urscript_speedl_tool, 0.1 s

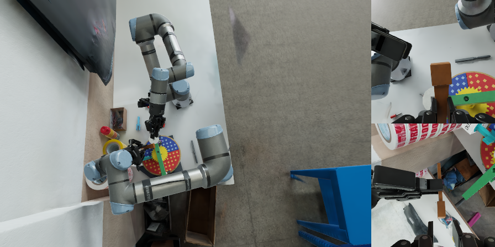R -156 967 202, -14 54 -83, 50 76 41, 27. L -207 1019 151, 49 77 42, 24 34 -91, 15. Camera 1429, 0 96 26, 100 0 0

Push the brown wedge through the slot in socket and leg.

speedl(in_tool([-0.004, 0.000, 0.036, 0.00, 0.00, 0.00]), a=5) # right
rq_move(175) # right
speedl(in_tool([0.000, 0.000, 0.000, 0.00, 0.00, 0.00]), a=5) # left
rq_move(254) # left
